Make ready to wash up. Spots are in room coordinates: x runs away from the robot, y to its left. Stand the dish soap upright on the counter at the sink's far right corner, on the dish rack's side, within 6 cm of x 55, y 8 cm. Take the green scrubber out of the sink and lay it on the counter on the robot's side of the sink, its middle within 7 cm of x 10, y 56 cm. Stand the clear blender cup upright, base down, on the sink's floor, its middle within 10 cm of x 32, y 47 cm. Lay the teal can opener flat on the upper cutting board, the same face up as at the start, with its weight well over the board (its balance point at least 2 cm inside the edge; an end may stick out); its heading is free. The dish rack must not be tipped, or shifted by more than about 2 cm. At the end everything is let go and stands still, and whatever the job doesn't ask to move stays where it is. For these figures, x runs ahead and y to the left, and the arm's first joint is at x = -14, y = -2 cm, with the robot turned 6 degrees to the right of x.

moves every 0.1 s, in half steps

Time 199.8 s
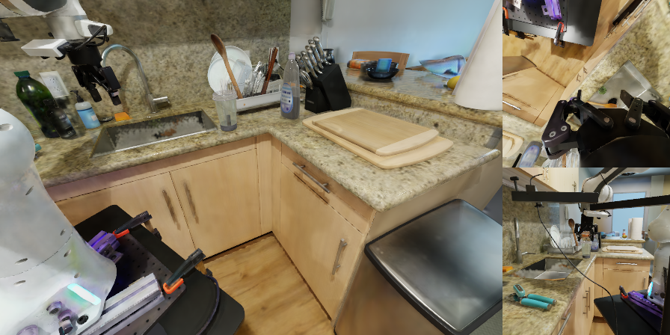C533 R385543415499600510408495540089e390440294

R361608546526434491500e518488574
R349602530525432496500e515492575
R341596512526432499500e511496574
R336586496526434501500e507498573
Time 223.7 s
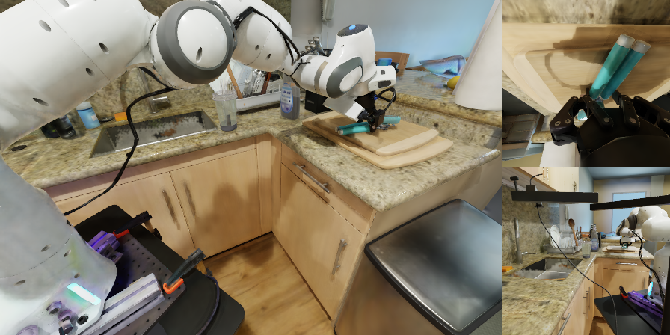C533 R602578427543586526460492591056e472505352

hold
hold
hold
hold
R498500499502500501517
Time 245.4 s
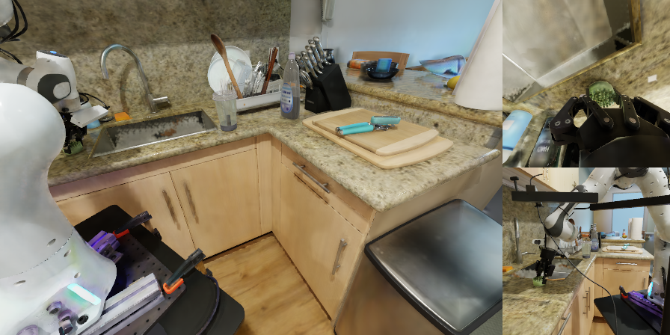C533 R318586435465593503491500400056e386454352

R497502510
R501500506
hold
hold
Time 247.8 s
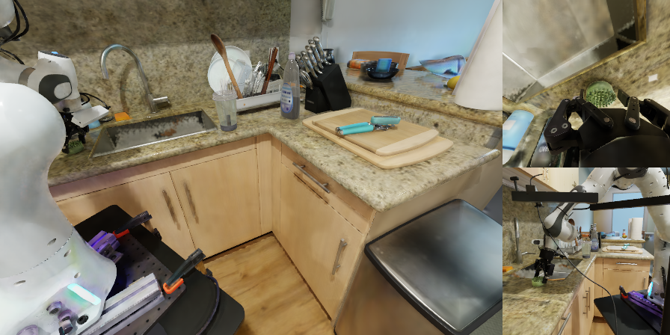C533 R318586436464593504491500400080e386454352

R526444494
R553416481
R575400467
R586408456501500498508
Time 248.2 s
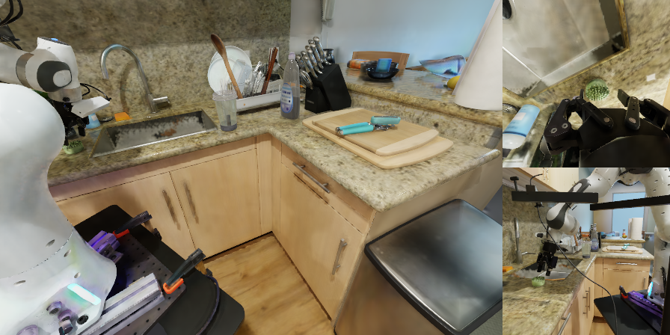C533 R325576435464593503491500400080e389449345

R588422450501502498508
R571444452500502500508
R555462461
R533480474
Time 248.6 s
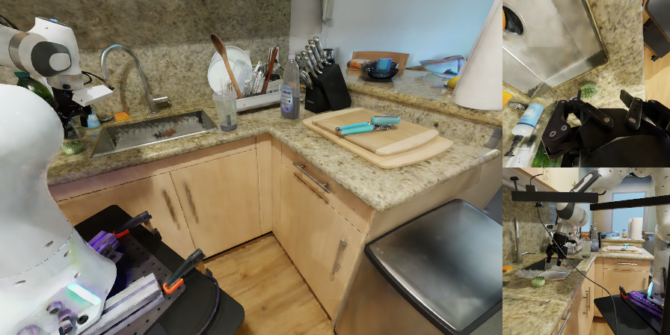C533 R335567429464593503491500400088e394443334

R517490487
R505498496
hold
R499500504
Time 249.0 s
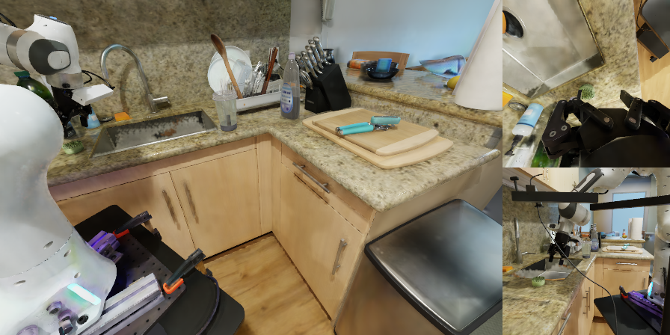C533 R336566427464593503491500400088e395442332

R498498506
R498498506
R498498506
R498498506
R498498506
R497498505
R497500505
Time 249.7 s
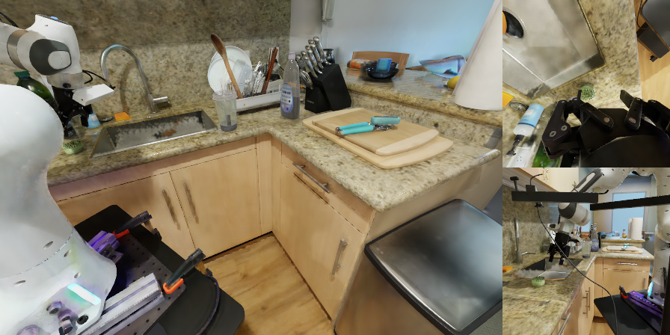C533 R337566427464593503490500400088e395442332

R497500505
R498500503
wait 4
R510500514498506499500e501502506
R548488554498520499500e508504516
R607472608496544499500e519508528
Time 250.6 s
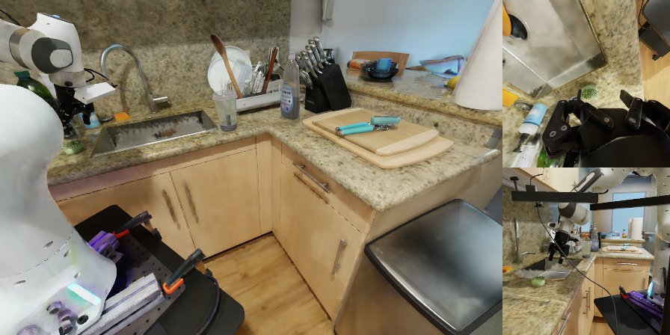C533 R339564431464593506486500401088e396442332

R685456661493572500500e532514545
R661468632491560499500e527512541
R718462646487572498500e537518551
R779452650485590497500e547522558
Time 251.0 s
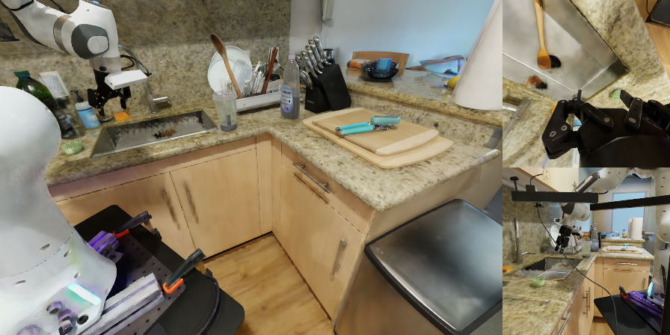C533 R368557453466593517453499412088e401443336

R724464616486574495500e538520550
R792454610486586495500e552524552
R696474569488560496500e535520540
R769462564486580495500e547522544
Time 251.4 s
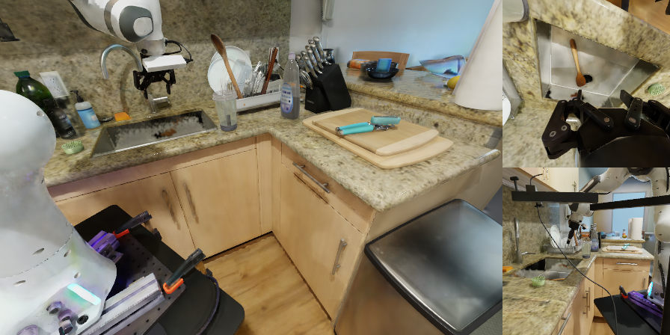C533 R407548468475594525423497436088e408445341

R832450545487594493500e560526543
R770462528487576493500e549522538
R796456502487580493500e557524533
R782456480487580493500e554524531
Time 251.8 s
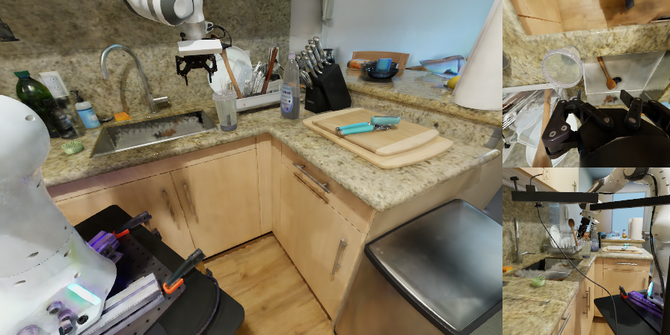C533 R452540471489595530404498472088e415447344

R702472485489562495500e540522526
R685474475491554496500e539520525
R630488480491542496500e529518521
R583498488491528496500e520514520
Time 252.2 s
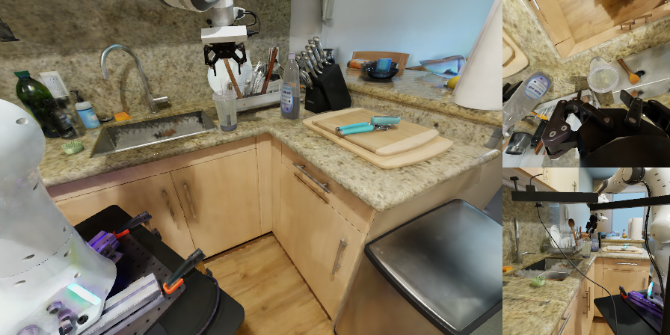C533 R479534467498595531400499497088e420449345

R546506494492518497500
R520512500491510499500
R511512498491508499500
R511512498492506497500
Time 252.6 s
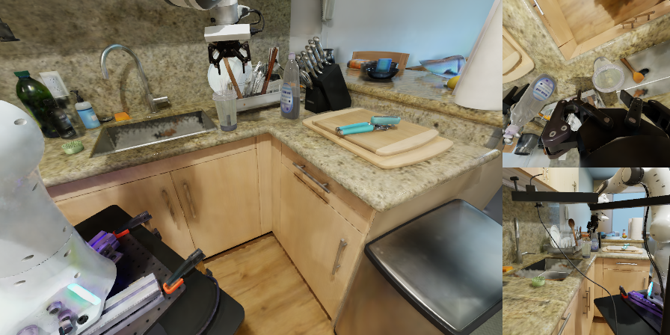C533 R481533467499595530400499500088e421449346

R511512495492506497500
R510510497494504498500
R506508499
R503504500
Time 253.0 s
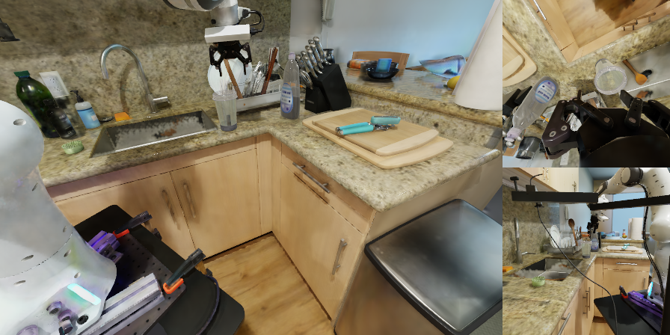C533 R483535467501596527400500502088e421450347

hold
hold
hold
hold
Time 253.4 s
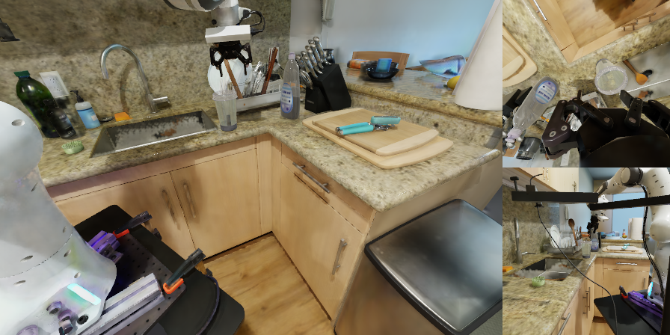C533 R483535467501596527400500503088e421450348

R497518508502500501483
R496538517502500501483
R498564523502500501468
R499576529503500500478
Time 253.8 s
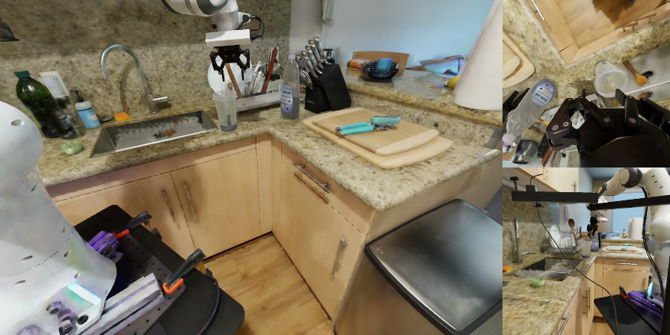C533 R482540467501597525400500502068e422451349

R501570530503502500483
R501562526504502501481
R501548523506502502491
R500536520507502500493
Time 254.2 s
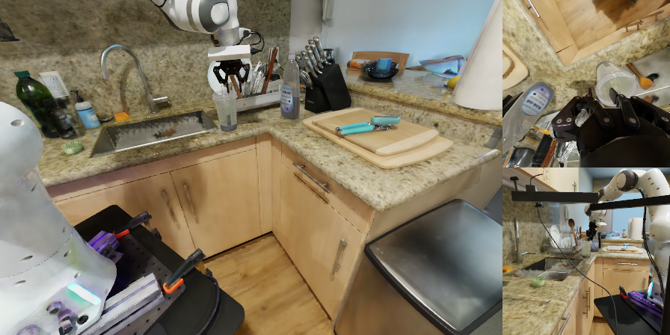C533 R482550469501597524400501502046e423455354

R502528518509500501500
R501520516509500501500
R501518513507500500500
R501518508507500500500
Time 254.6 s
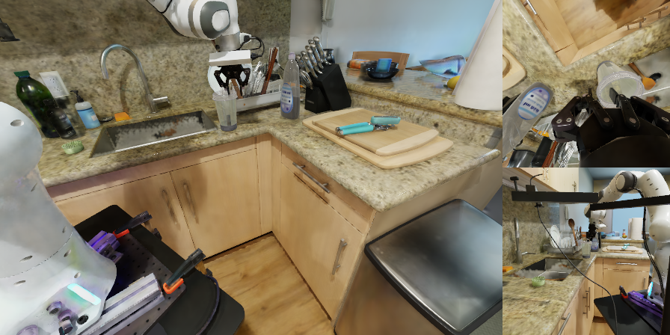C533 R482553471501597524400501503047e423456355

R499520509507500500500
R499522509506500502500
R498520506506498502500
R498516506506498502480
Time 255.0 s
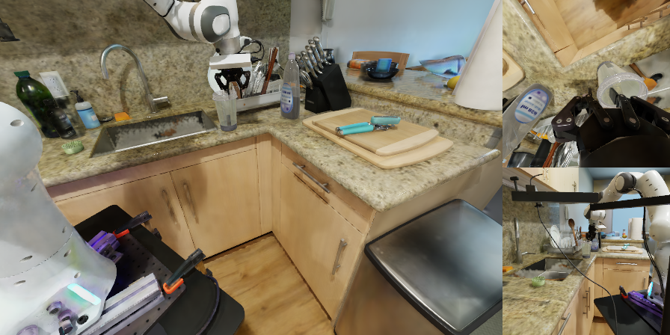C533 R482555471501597524400500503047e423457356

R500508507507498500480
R500504507507498500482
R500502507507498500492
R499502504507498500500
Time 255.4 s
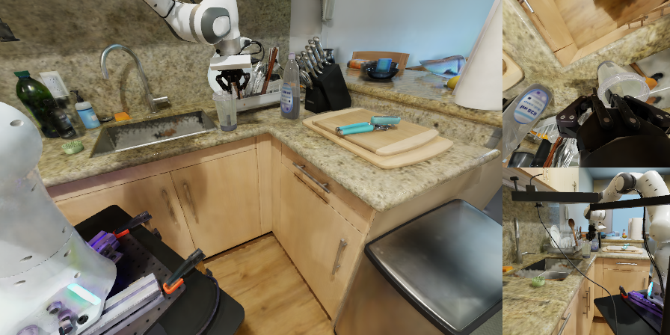C533 R482556471501597525400500503026e424457356

R500504503507498500500
R498504499
R498502496
R498500496
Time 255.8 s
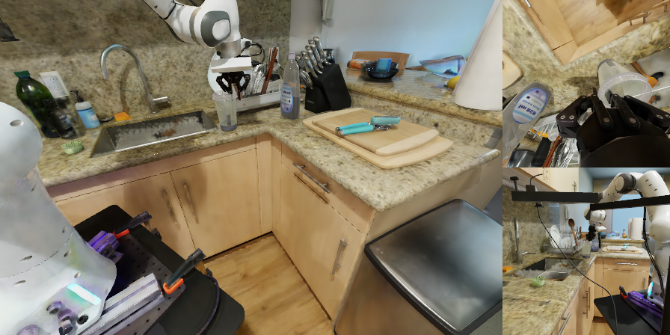C533 R482557472501596528400500503026e424457356

R498496496
R498494496
R498494496500500500474
R498494496500500500474
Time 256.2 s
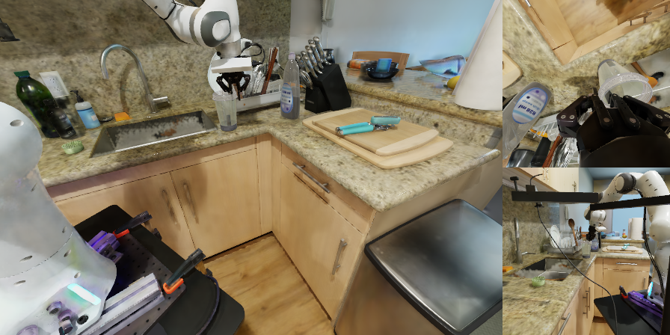C533 R482557472501596528400500503019e423457356

R498494496499500502476
R498496496499500502486
R498500496497500500490
R498500496497500500490
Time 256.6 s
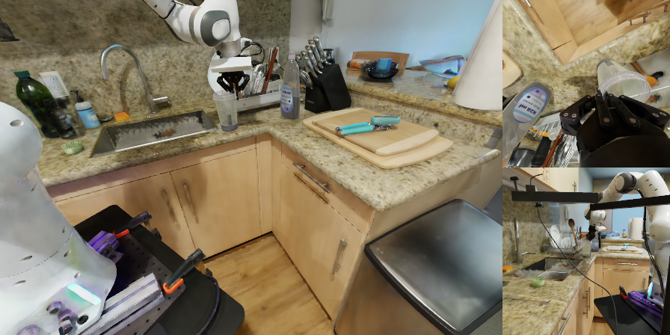C533 R482556472501596528400500503010e423457356

R498500496497500500490
hold
hold
hold
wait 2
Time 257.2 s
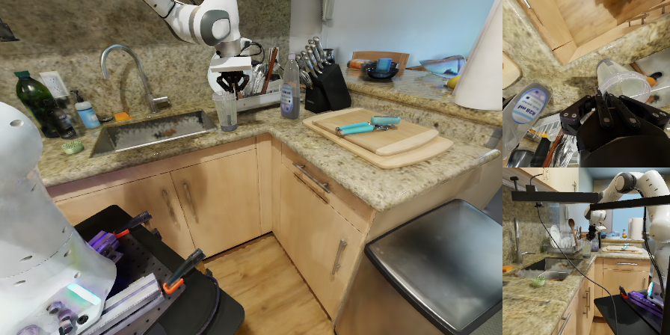C533 R482556471500596527400499502010e423457356

hold
hold
hold
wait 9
R500474503
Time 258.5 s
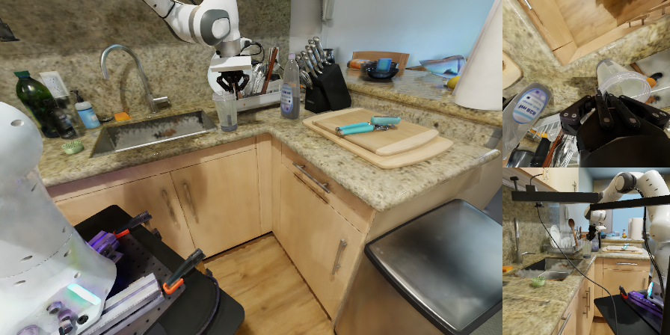C533 R482556471501596527400500502010e423456356

R500446503
R499422504
R498406503
R496414502
